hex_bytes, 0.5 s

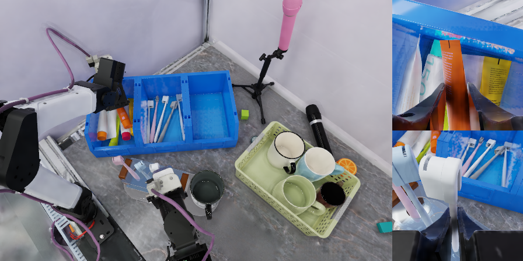R -93 627 207, -39 9 92, 92 -3 39, 6. L -264 706 480, -23 74 63, 94 0 34, 21. Camera 767, 0 89 46, 100 0 0

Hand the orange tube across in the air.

7FC8047F6800800800FFF8067FF80B80180A7F5FFF
